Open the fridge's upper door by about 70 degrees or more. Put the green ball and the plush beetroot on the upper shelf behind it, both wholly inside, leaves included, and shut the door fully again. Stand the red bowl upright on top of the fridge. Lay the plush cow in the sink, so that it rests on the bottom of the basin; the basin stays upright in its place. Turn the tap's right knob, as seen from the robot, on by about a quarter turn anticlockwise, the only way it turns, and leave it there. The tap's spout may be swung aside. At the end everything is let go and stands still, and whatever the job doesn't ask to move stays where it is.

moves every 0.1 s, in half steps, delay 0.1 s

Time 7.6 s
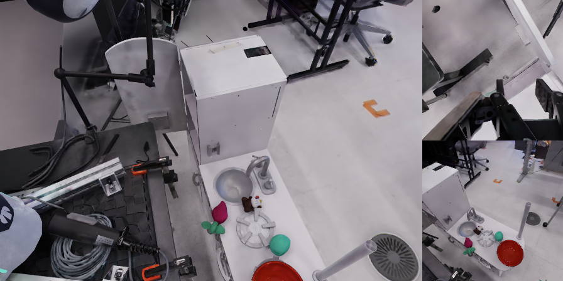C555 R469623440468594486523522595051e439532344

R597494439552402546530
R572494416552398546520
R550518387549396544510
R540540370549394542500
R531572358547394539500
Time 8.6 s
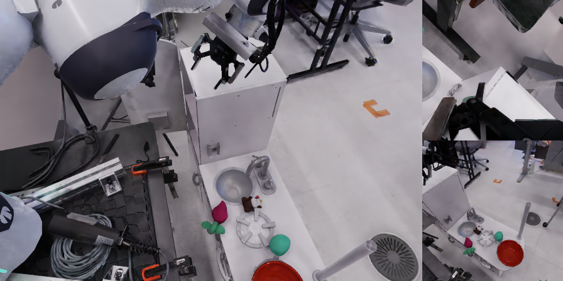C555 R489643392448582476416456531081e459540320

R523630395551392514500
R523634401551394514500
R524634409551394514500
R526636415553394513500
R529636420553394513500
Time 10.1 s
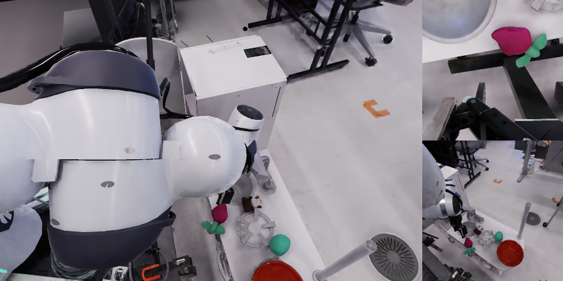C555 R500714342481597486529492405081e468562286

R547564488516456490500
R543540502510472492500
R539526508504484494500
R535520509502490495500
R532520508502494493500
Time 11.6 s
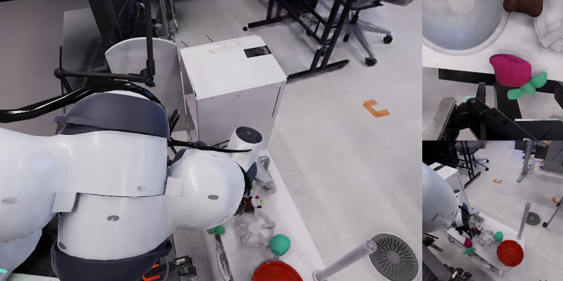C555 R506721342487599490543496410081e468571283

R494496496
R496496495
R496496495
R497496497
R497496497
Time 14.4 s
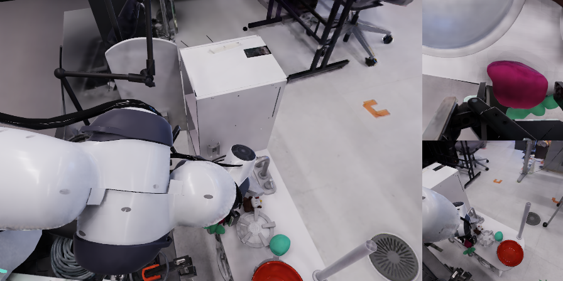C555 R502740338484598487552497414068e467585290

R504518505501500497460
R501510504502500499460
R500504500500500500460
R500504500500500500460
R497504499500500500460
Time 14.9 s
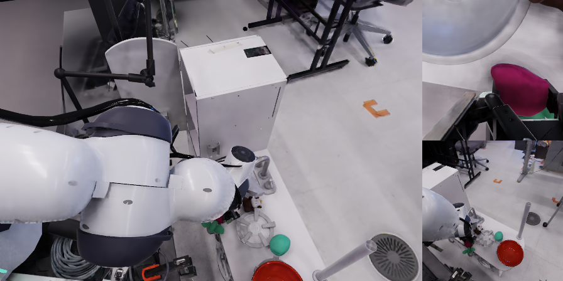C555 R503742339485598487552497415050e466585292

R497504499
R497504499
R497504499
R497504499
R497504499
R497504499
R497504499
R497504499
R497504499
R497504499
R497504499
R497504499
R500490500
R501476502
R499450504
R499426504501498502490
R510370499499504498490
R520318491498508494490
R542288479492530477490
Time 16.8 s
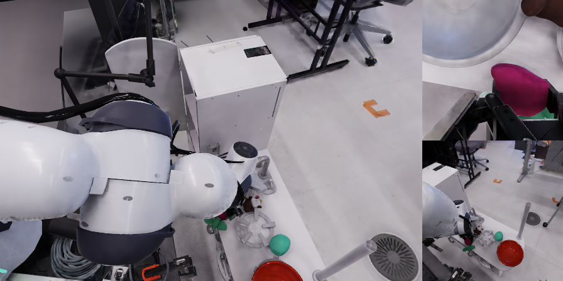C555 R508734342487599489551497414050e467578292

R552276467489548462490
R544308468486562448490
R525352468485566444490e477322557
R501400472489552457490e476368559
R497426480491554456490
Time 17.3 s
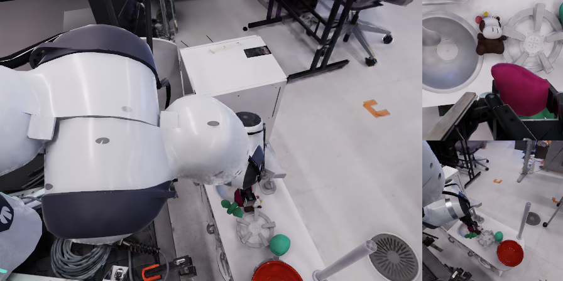C555 R521706341511598485517484403050e468554294

R494442483495542468490
R506442485498554456490
R509442484503560454490
R509446484505554458490
R512442485511562452490
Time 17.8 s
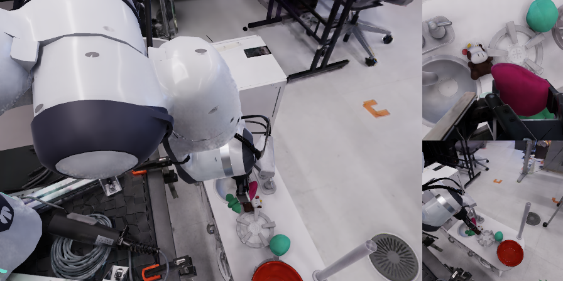C555 R524701341529593479482484403050e465546305

R512440485517566452490
R507444483517556458490
R509440478524562454490
R510438475532564453490
R508442474529554460490
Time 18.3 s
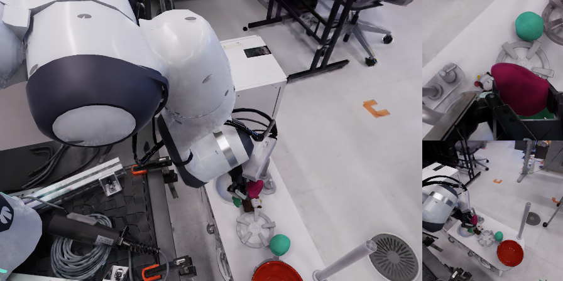C555 R528697341544587479446507416050e463543310

R510438473536560458490
R514434474546566455490
R519428474557574451490
R519426476565576448490
R520424478571578448490
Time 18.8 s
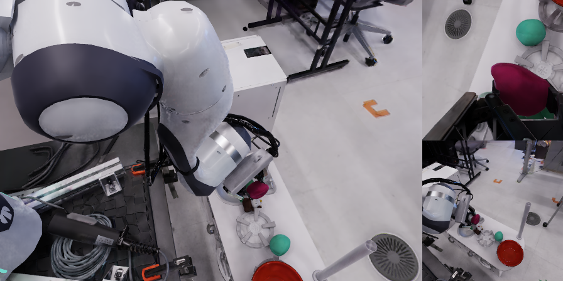C555 R532692339557580483424544451050e462540308

R521422480573578447490
R519420483575576447490
R520416485575576447490
R520414485576574444490e488460466
R520412485578574443490e488464472
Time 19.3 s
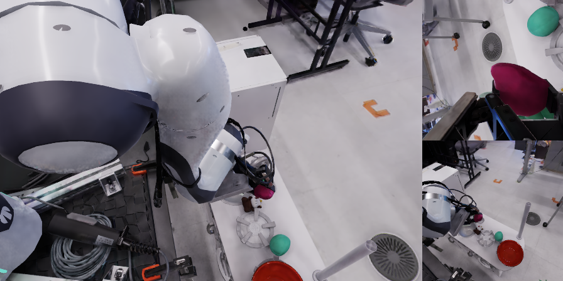C555 R537685336571568484434573517050e463538300

R521410486577572442490
R519408487576572440490
R517408488576572440490
R511414488576574440490
R504424488576574440490
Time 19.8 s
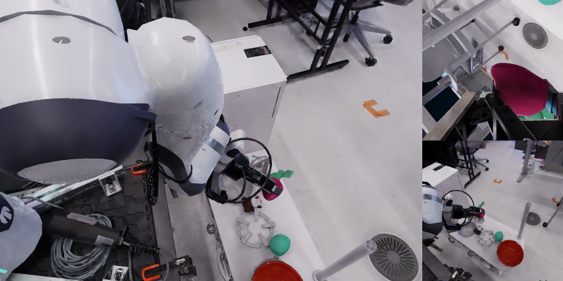C555 R541675334582552474480566572050e463538298

R494438487575578442490
R486448490573578443490
R467468497571580444490
R454484503568582445490
R440510521555568456490e515566526
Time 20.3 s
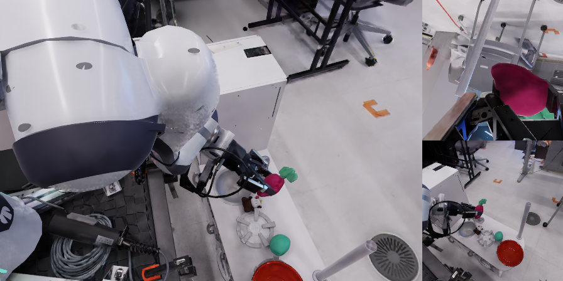C555 R537669333578542454538526589050e465543299

R428528536539554465490
R446516534524536473490
R467498528514524478490
R492480513509516482490
R507470502506510485490e504510488
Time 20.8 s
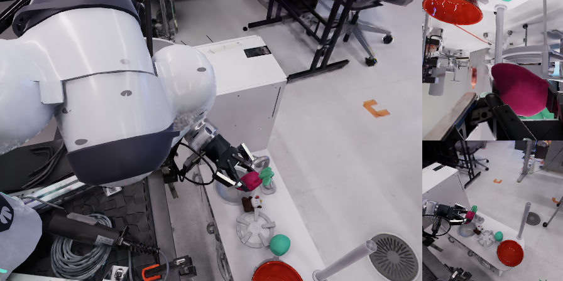C555 R525677339572541444559507580050e466552304

R513466495504508488490e502502482
R511466494502506489490
R511468496503504490490
R509468497502504489490
R508474499503502490490
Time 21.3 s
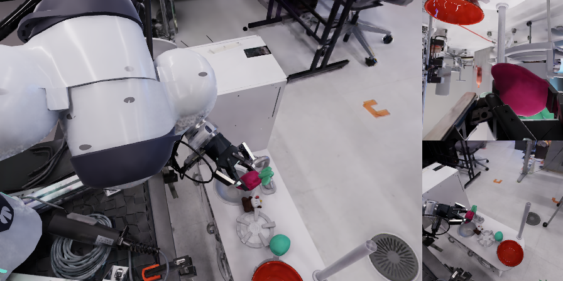C555 R526675338571540442562505578050e467554304

R506482500502500493490
R502492499
hold
R496500499
R496500499
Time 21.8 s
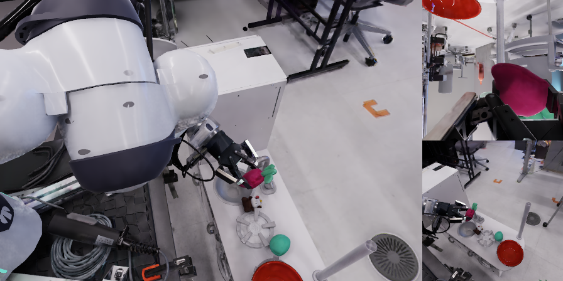C555 R527673338572538442562502578050e467554303

hold
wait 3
R485522505501502502490
R470548510500504506490
R443576526498506507490
R425594541494506508490
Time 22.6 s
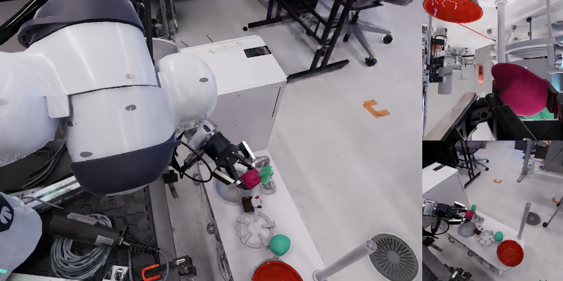C555 R523677339571540442562503578050e467557304

R414604551490504520490e494596551
R408608553488502532490e492590549
R420598543489500546490
R435584531491498554490
R444580528499498559490
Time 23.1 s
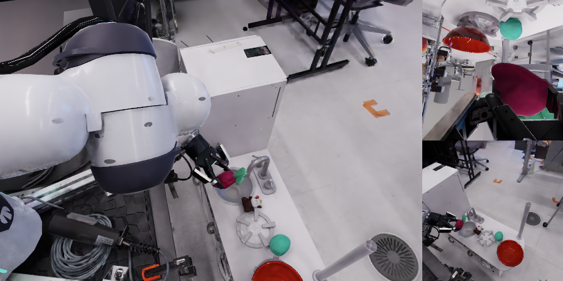C555 R506693348565550442558517579050e467568309

R444584528508498561490
R440586529514500559490e502514482
R435590533516502558490e502518487
R430586537517500555490
R427582540517500555490
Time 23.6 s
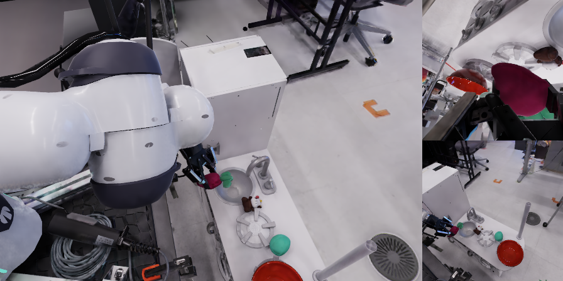C555 R494706353545573448549529582050e467571305

R423576539516500554490
R419572541518502553490e498526501
R425564551518504547490e494522515
R434552561518504538490
R449540573516504528490
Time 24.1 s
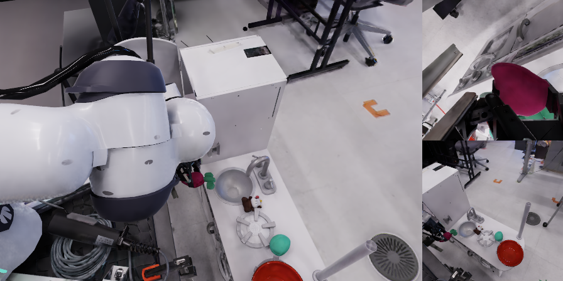C555 R479717361521588457540532586050e467575304

R454536581516506522490
R455530590514504516490e486508568
R458526593513504513490e481502581
R464520593509498507490
R470514591507496502490
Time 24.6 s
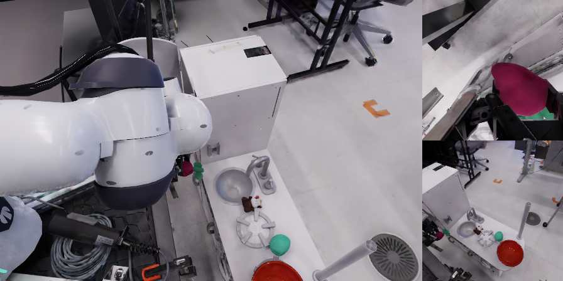C555 R469720378512593466538527588050e465578312

R471510588506492500490
R466510586508492497490e468486591
R458508586507490495490e463480595
R458504586506488494490
R457494583508484487490
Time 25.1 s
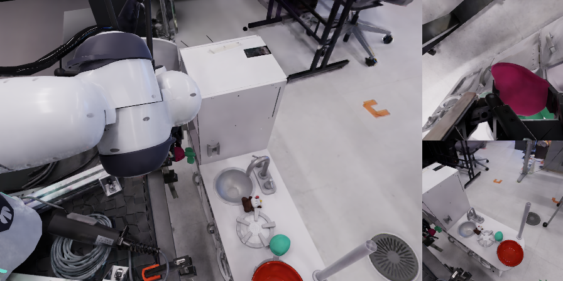C555 R460721392515594471531523592050e461577323

R453486580509482484490
R450480570514480480490e459446582
R447478561520476478490e460438575
R454470544524476477490
R461462528526478478490
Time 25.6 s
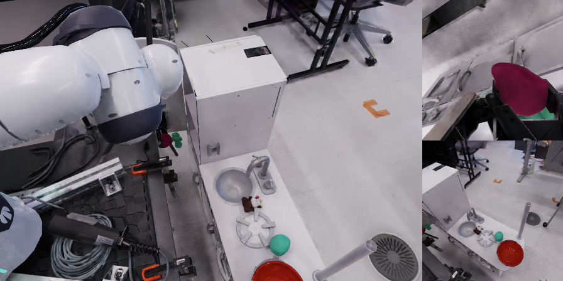C555 R445719407528595484519510598050e455573335

R473454520529480479490
R482452515532480483490
R489452523533476484490
R490456533531474485490
R499456551528470484490
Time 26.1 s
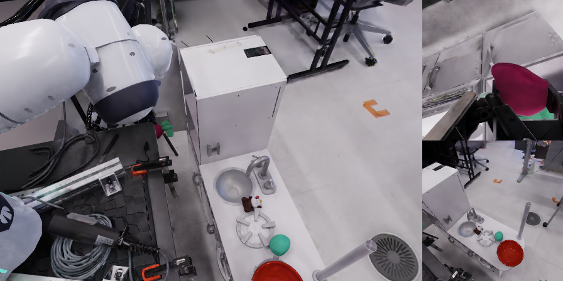C555 R440713412538592506506491599050e454567338

R507456569525466481490e496478506
R532450569520470472490e494480508
R556444563517476462490
R584448530508492457490
R605450504501502453490e496484506
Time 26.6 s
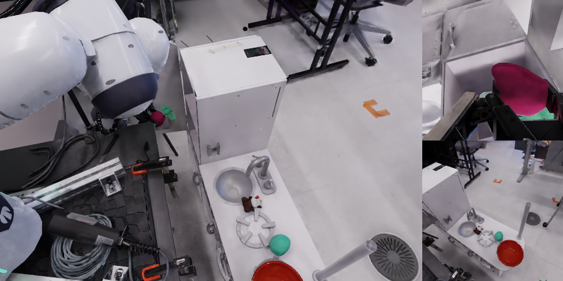C555 R446706424551583525486479597050e453565339

R617452489496514453490e496492506
R620454486495522455490
R616458492498528463490
R614464505499532466490
R611472515502532474490e489532512
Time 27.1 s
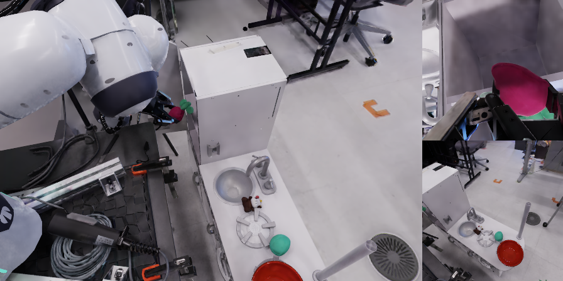C555 R468697421574565516494484598050e453565339

R605482521504532480490e489542512
R593498523502526489490
R585512519502522495490
R573518515501516502490
R564520514499512504490
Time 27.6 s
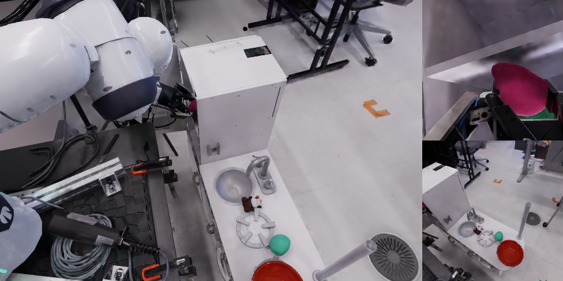C555 R486692425582557507506479598050e453568339

R553522513500508506490
R548522515499506509490
R539522516499502509490
R535522515499500509490
R525522512499500509490
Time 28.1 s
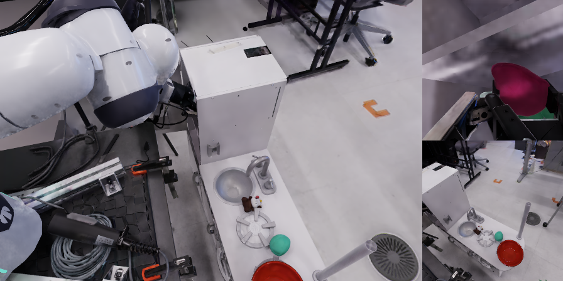C555 R495693426582557505510477597050e453571338

R518522511497498510490
R510520509496498508526
R505518509496498508526
R503516508496498506526
R500516506496498506520
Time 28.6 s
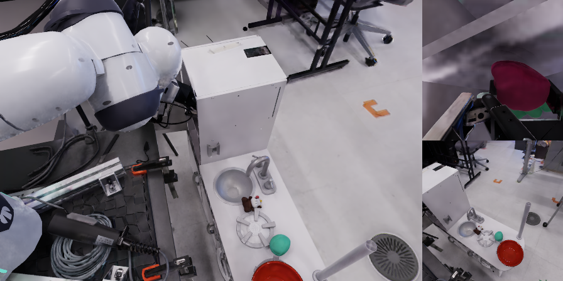C555 R496693427581559506510477597070e454572338

R502516506496498506510
R501514504
R501512502
R500506500
hold
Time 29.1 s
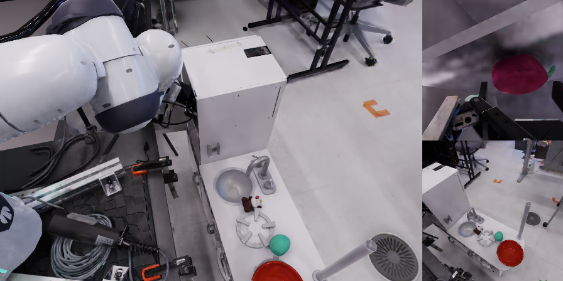C555 R497695427579561505510479597076e454573338

hold
R499498503
hold
hold
hold
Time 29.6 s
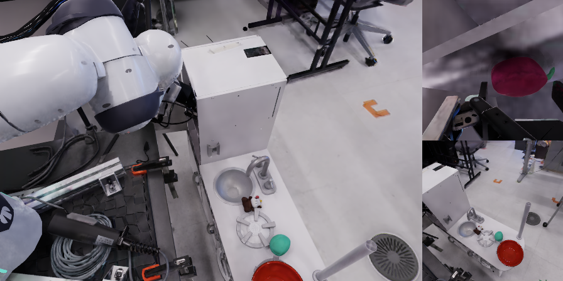C555 R496696428579561505510479597076e453573338

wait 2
R472494499499494496500
R442490503496486495500
R421482504496482489500
R414468502495478480500
R413460494497478478500
R414456485498478477500
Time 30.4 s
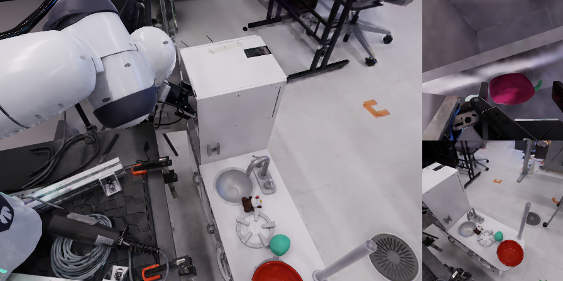C555 R481696430581558510500483599076e451573341

R412478461497488491500e504472499
R409502438494498502500e511486488
R434522432497514516500
R459538432501528527500
R476542436500536532500
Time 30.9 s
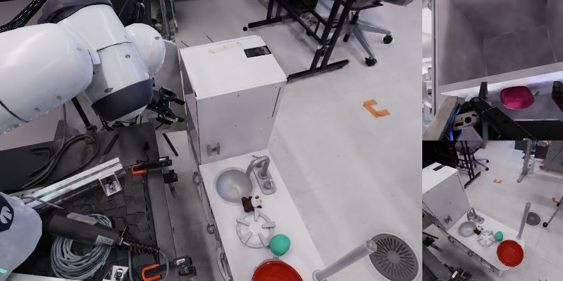C555 R468700422578562506501488599076e451572342

R479546440499536534500
R474550443497534535500
R470552449495532535500
R472550455492528537500e513522476
R477548457490524537500e510516480
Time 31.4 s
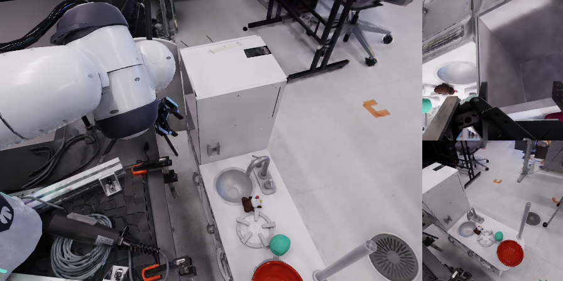C555 R464709410563577488525495597076e454576336

R485544463490520537500
R494540464492518537500
R500540464492518537500e512508479
R500538464492518539500e512506479
R506530458494514538500
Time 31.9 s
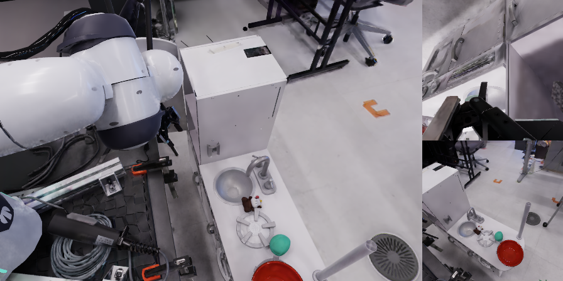C555 R462716402541588474537510593076e457578332

R515522450496512537500
R522516435499508534500
R528514423502506531500e532472440
R527512412503504527500e530464445
R525504407500502519500
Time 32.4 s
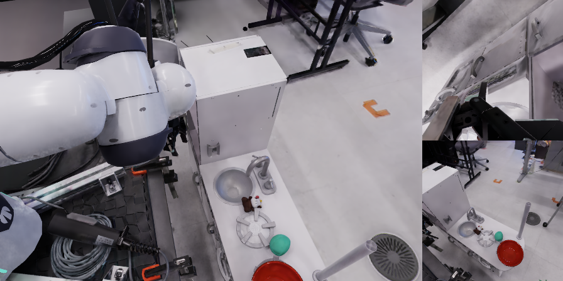C555 R467721392519594471540520590076e461578324

R524490403496498512500
R519482402493496509500
R517478401489494506500e517442471
R515478397487494505500e512440479
R528468397482492498500
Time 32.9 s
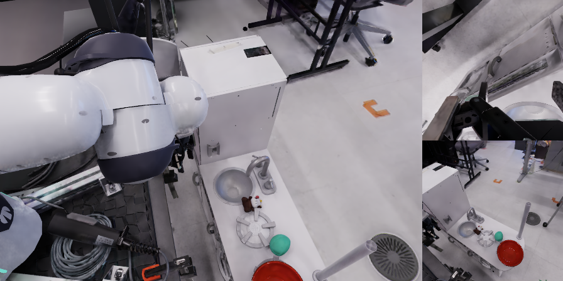C555 R473723375512593466539527588076e464574317

R541460399480490492500
R557450413481492483500
R568444421481492477500
R575438436483492468500
R580434449482492460500
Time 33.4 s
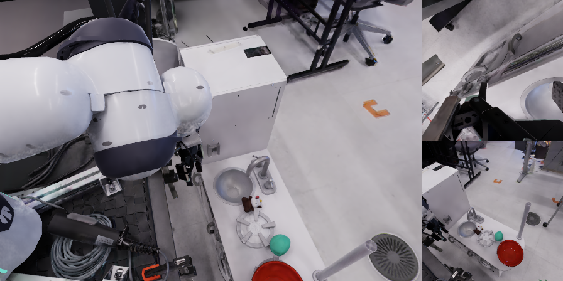C555 R484719362520588458538532586076e465568316

R574430457480492454500e483438544
R569426461479492452500
R563418463478494448500
R562410464479494446500
R562398464481496439500
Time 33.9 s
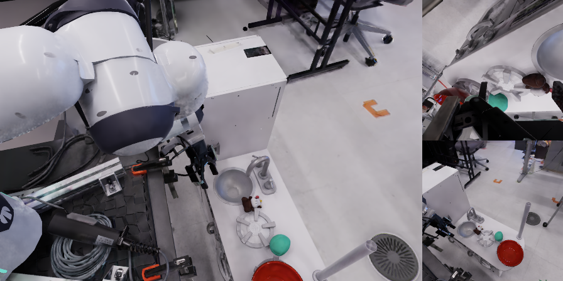C555 R498709355542574448545533583076e462561322

R564390465482498434500
R566388447502508444500
R569390430523516456500
R596384429546524474500
R620378431561530485500
